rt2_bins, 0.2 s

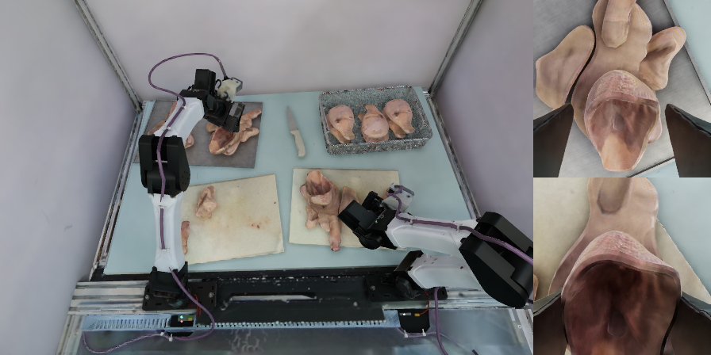R 202 -282 29, 67 -51 -54, -63 -77 -5, 76. L 557 186 88, 51 -33 -79, -58 -82 -3, 83. Camera -200 16 931, 53 4 -85, -2 -100 -6

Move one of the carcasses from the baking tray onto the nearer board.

0 129 128 128 128 127 127 81 128 128 128 128 128 128 0
